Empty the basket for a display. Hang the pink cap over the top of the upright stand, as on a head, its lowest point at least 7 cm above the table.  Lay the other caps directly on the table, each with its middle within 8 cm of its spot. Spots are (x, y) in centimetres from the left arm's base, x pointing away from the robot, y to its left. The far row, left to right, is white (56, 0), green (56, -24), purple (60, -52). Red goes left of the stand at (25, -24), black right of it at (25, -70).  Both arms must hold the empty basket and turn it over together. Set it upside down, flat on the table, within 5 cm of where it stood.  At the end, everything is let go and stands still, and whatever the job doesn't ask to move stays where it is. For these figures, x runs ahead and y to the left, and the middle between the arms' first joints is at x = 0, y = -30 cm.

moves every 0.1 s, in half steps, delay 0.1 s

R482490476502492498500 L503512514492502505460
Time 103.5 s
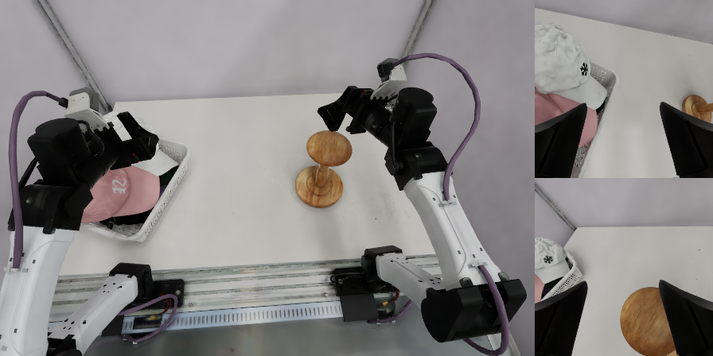C557 R531624383450513586583535543087 L418628361508531595596471501087

R466480453506486495500 L504522526481502508460
R451470434509480493500 L507532539473504512460
R455466438511482491500 L505518533479504512487
R455470440513482491500 L502506528485504515492
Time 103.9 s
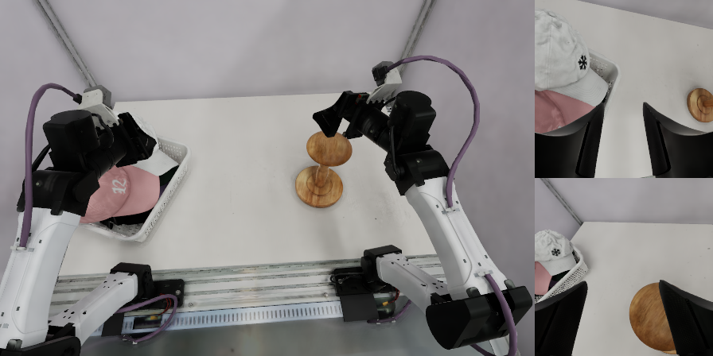C557 R526623377444513582580534549087 L419634365509543590596473504040

R453476444513484489500 L502504524485504517500
R441478435515482487500 L504498528486506519500
R454480448513486489500 L502496526489506517500
R462482449515488489500 L502510524485506517500
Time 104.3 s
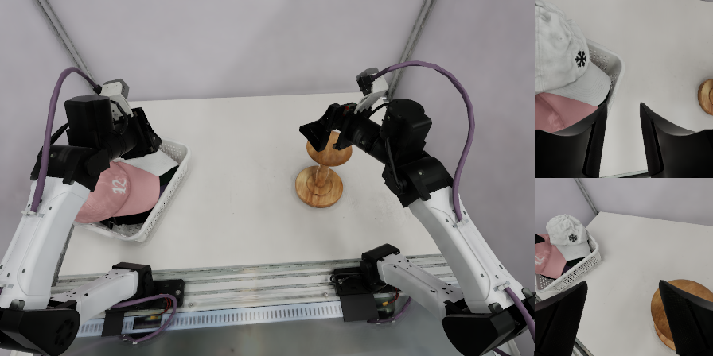C557 R515621365433512573573528562087 L421640371508556583598480504036

R464486451515490489500 L500510522482506519500
R451488436517486489500 L506510529482508521500
R462488447515488491500 L504508526487506517500
R472492449515492491500 L502514522485506517500
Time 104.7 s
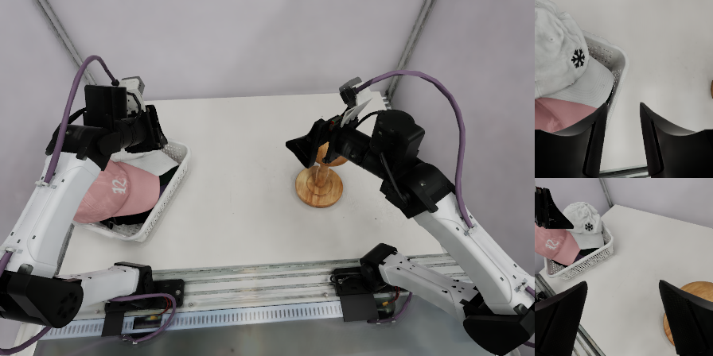C557 R508621357427511567568522570087 L422645374506565576599487503036

R478500450513492489500 L502514520484508519500
R468502431515486489500 L506514527482510521500
R475506446513490489500 L504510522487508517500
R480508448513492489500 L502516520484508519500
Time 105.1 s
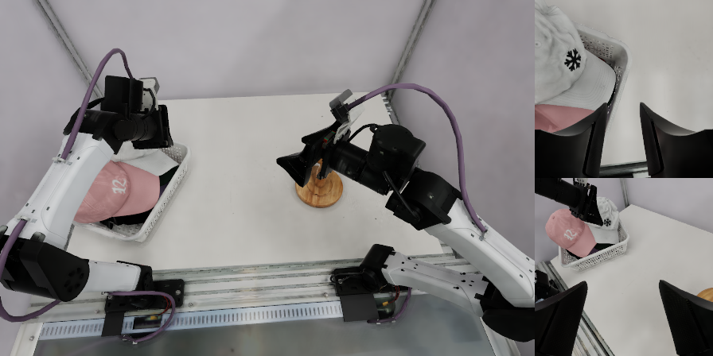C557 R501619344419508558559516579087 L424651379504574567600495500036

R483510446513492489500 L502518518482508519500
R478510432515486489500 L506520525480510520500
R484508446513490491500 L504516520485510517500
R480506452515492489500 L503520514484510519500
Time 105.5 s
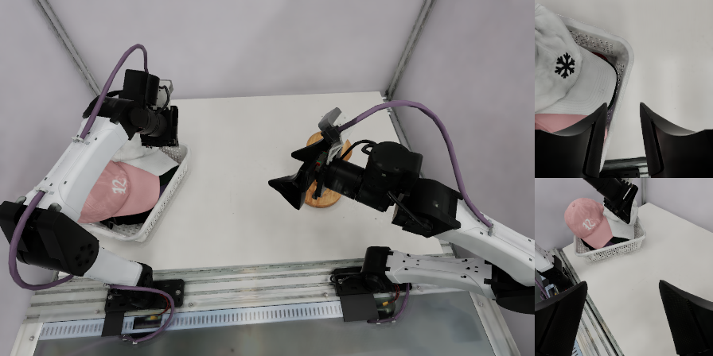C557 R497619334414508551551510585087 L425656382501581559600501497036

R474504452515492489500 L503520512482512519500
R463502437515488487500 L506522519482514521500
R468500453513492489500 L505518516485512517500
R483492483510500495500 L505530512480512520500
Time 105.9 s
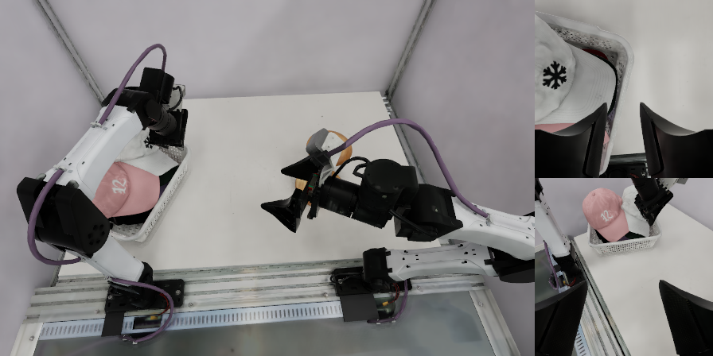C557 R492621323410511541542504591087 L427663384498586550599507491036

R499480506508508501500 L505528512480512522500
R509472511507508507500 L507528517480514522500
R507472507505506506500 L503520510485512517500
R506470503505502506500 L498514502485510515500
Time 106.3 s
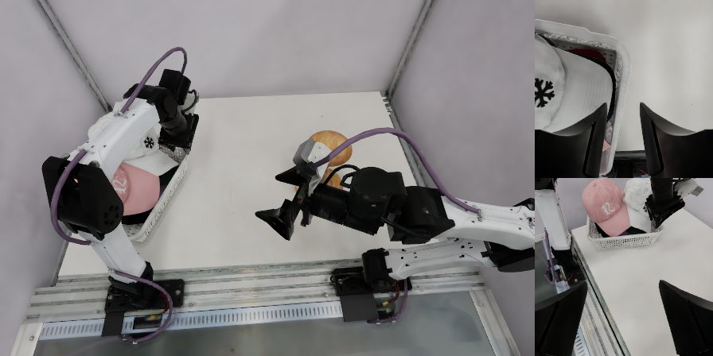C557 R490623322411514543543500590087 L429670387494591540598514484036

R504472500503502506500 L496504502489508513500
R504472500503500506500 L499502506491510513500
R504470500503500508500 L500506504491510513500
R504470500503500508500 L498508502491508513500
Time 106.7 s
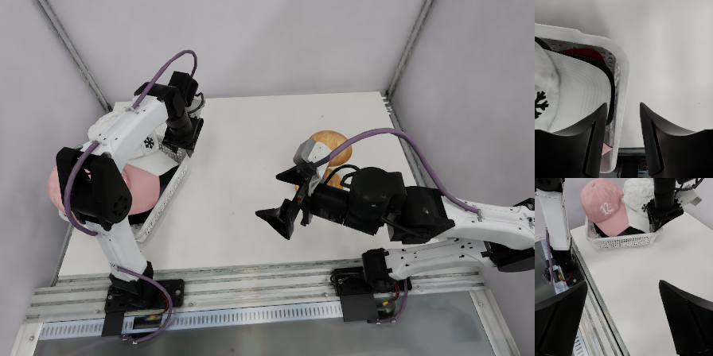C557 R490623322411514543543499590087 L430674387491593534597517480036

R504472500503500506500 L498502502491508511500
R504472500503500506500 L498500504493508511500
R504472500503500506500 L500500504493508511500
R504472500503500506500 L498496502495506510500
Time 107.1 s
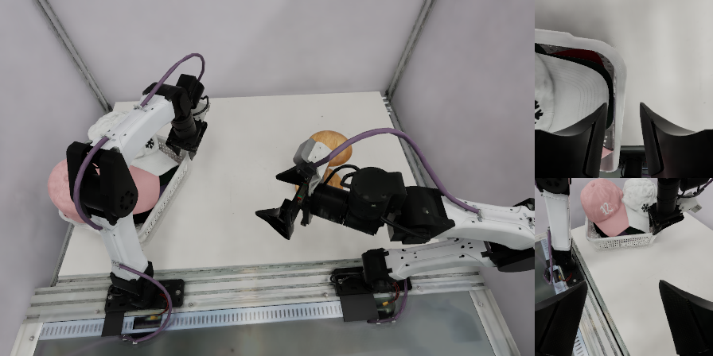C557 R490623322411514543543499590087 L430677388488595530595519477036

R504472500503500506500 L496492502497504508500
R504474500503500506500 L494486499499504506500
R502480500 L494484501
R502482500 L494484501
